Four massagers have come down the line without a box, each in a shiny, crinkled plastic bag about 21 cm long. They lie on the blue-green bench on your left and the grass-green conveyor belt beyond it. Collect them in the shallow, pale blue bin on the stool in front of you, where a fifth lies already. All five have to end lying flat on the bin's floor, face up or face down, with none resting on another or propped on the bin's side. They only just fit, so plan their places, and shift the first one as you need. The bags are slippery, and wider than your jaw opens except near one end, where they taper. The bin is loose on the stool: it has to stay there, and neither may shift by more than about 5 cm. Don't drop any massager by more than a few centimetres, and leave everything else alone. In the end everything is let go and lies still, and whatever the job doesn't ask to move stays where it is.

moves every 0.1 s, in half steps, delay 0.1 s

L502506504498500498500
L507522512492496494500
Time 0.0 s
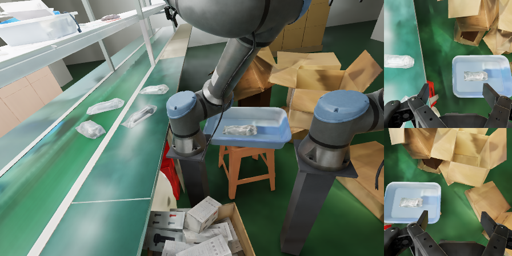C536 R636530457512587548597501475088 L487532498511587548597501475088

L514548525483492487500
L522576539473486484500
L535602546465484480500
L551624547457480482500
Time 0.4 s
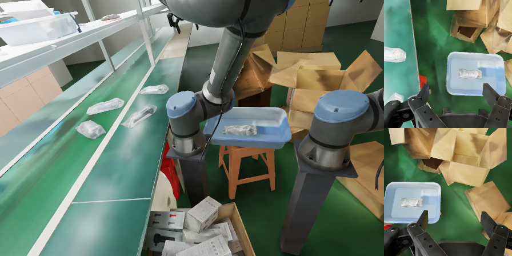C536 R636530457512587548597501475088 L490542503516591538598491481088

L565642542451478485500
L576658534447476491500
L585668521446476497500
L593672507446476503500
